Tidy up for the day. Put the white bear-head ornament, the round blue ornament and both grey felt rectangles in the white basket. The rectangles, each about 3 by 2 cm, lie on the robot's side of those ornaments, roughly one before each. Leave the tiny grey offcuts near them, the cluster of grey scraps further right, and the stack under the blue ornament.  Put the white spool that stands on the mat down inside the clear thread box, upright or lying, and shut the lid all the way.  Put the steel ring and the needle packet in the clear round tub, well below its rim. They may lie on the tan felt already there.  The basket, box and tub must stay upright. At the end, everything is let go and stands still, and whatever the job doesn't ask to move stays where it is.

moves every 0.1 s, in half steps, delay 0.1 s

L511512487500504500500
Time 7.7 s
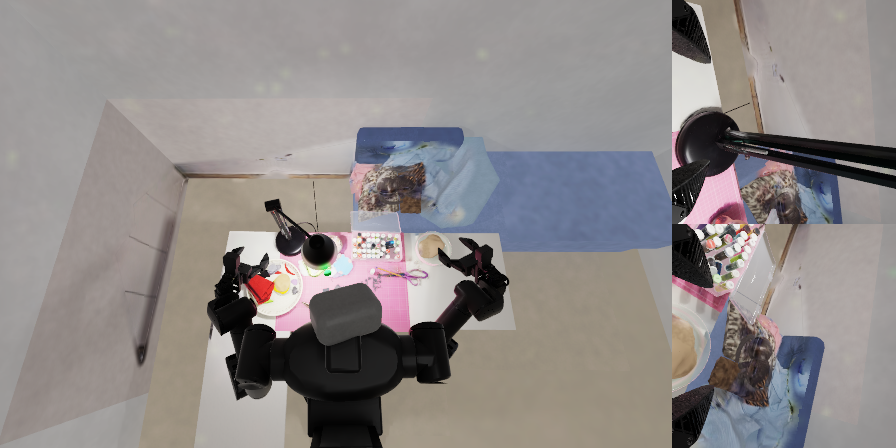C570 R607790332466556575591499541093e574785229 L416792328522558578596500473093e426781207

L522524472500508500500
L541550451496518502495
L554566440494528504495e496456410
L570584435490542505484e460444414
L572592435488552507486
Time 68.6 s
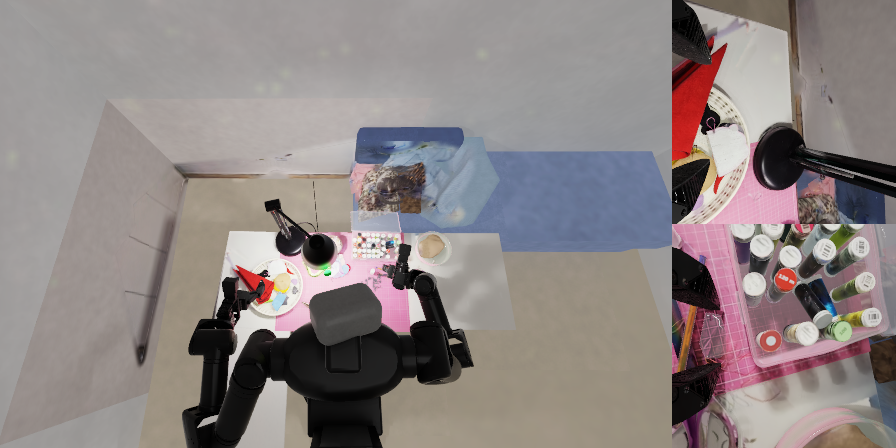C570 R563849315508595530597499477046e591778224 L407811301509571570599500487091e409752177

R498500498500500502460
R498500498500500502460
R498502498500500500460
R498502498500500500460
R498492498
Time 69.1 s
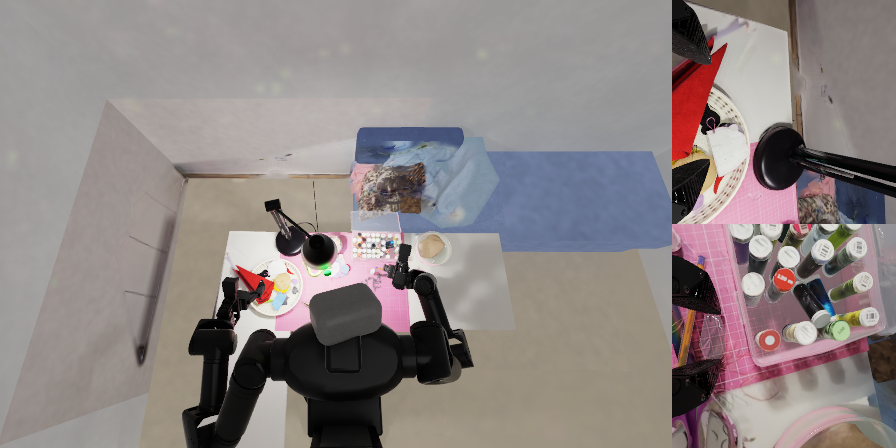C570 R563849315508595531597500477045e591778224 L407811301509571570599500487091e409752177

R500484498
R504472506
R513466511
R511476513
R507488510
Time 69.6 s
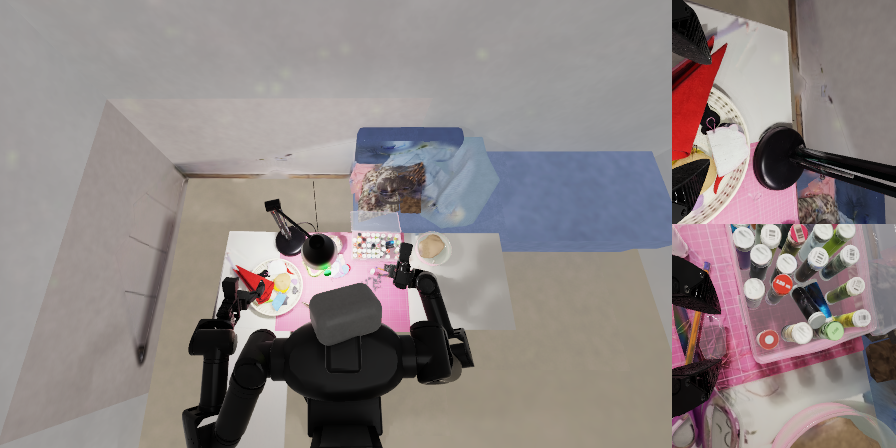C570 R564844315507595530597500477045e592778225 L407811301509571570599500487091e409752177

R502496504
R502496504
R502496504
R502496504
R502496504
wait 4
R504478502502498500490
R508454503506496500490
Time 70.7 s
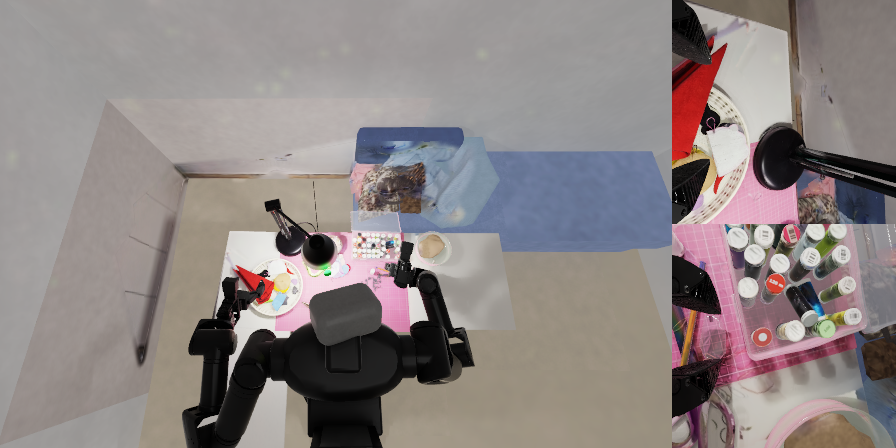C570 R564842315507595531597500477045e593777225 L407811301509571570599500487091e409752177

R521434509510496497490
R528428506510496497490
R545446509506490498490
R557468512500484498490e577446517
R585496518496476498490e590432528
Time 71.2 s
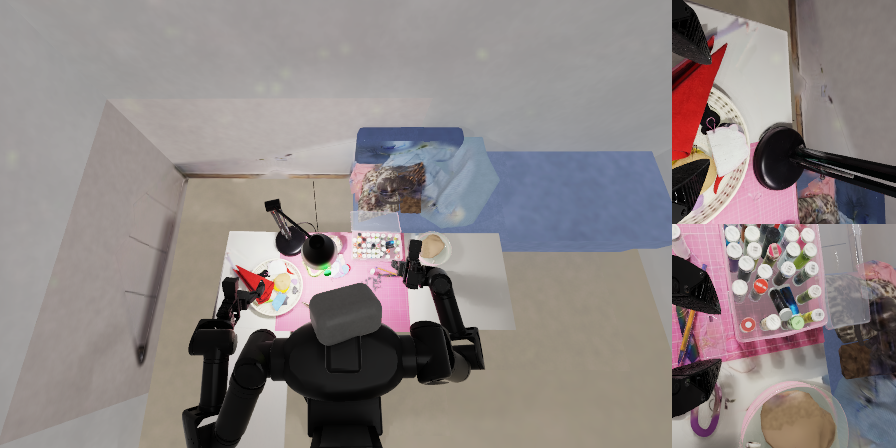C570 R572828318504593537599501486045e603771227 L407811301509571570599500487091e409752177

R610516521492470497490
R632528523490470495490
R634528527490468497490
R626528524492470497490e575390539
R616530520490468497490e571382541
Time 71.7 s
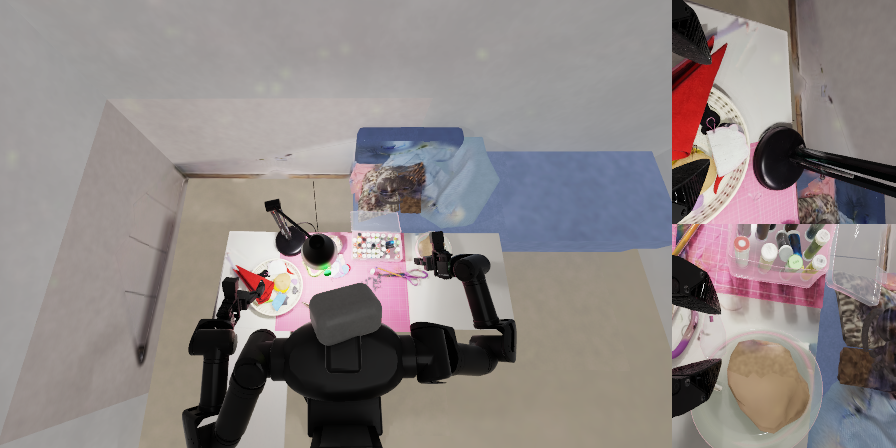C570 R598833324494595531599501515045e619755236 L407811301509571570599500487091e409752177

R601542505483474493490e539420549
R576546501482484493490
R540542501486492497490
R522534505488496497490
R506522502492498499514
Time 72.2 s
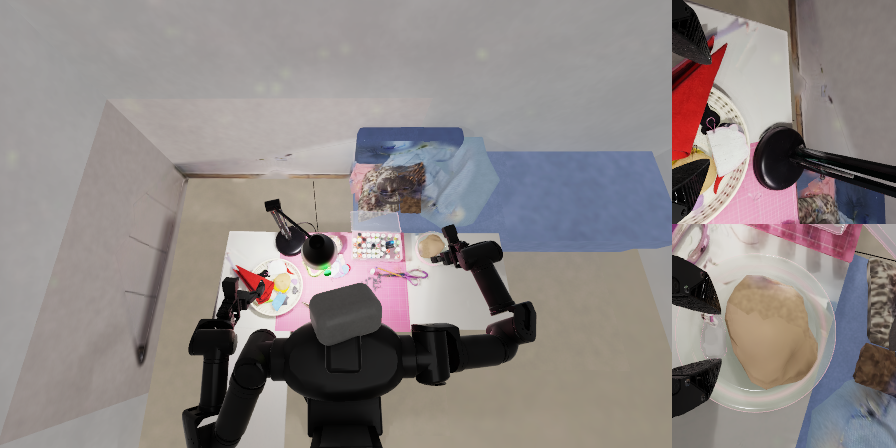C570 R615843325494598517596500529045e625743245 L407811301509571570599500487091e409752177

R500508502498500498509
R502502500500500500507
hold
R502504498
R502504496
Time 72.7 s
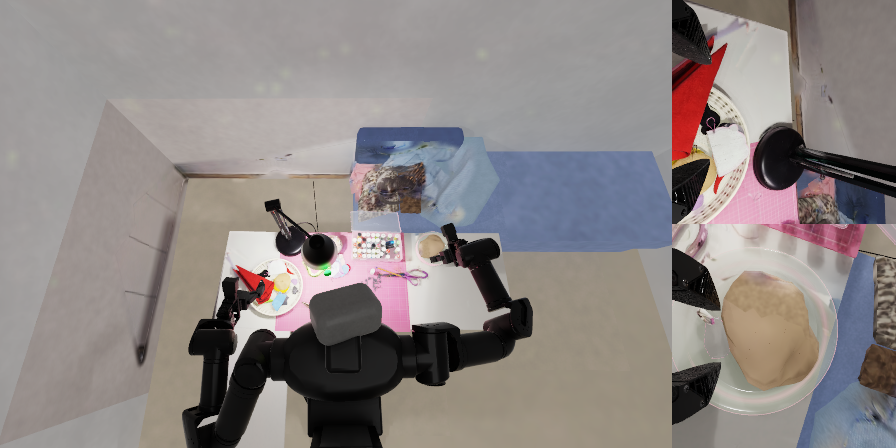C570 R615843326494598517595500530053e624744247 L407811301509571570599500487091e409752177

R500502496
hold
hold
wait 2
R490480499502496500500
R482462497502492500500
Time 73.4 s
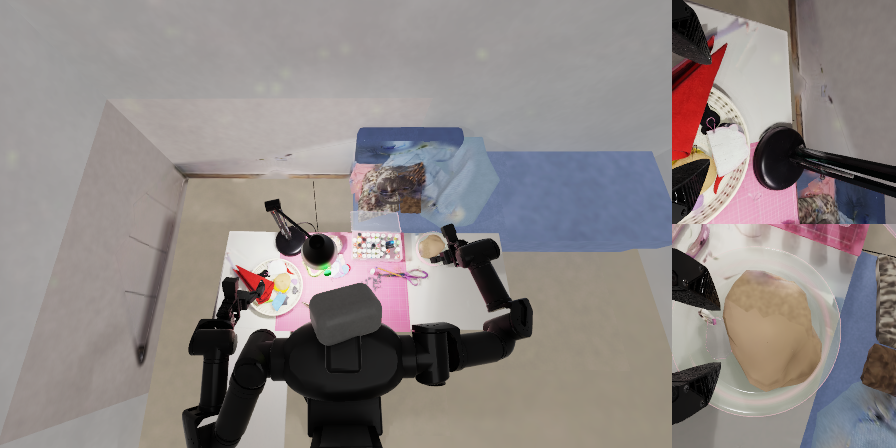C570 R614842325494598517595501530053e625742247 L407811301509571570599500487091e409752177

R457454491504482504500
R433456484506474506500
R400468473506466506500
R379476466509460507500
R367480463509456509486
